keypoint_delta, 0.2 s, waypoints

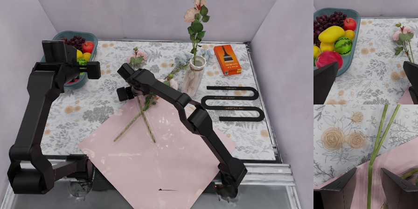R -92 805 476, -17 93 33, 94 5 35, 30. L -288 578 460, 0 66 75, 100 0 -1, 86. Camera 845, 1 89 46, 100 -1 0

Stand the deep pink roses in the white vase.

R499503500505500502496500499 L500500500
